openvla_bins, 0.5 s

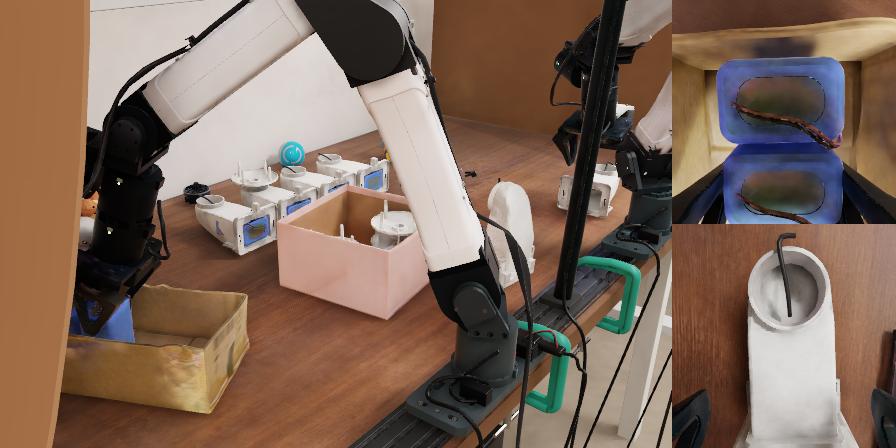R 471 -107 1245, 19 77 61, 77 27 -58, 89. L -269 103 802, -31 84 45, 24 -39 89, 57. Camera 480, -1 -92 -40

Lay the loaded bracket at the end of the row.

133 151 146 128 127 128 231 126 106 119 130 124 138 42
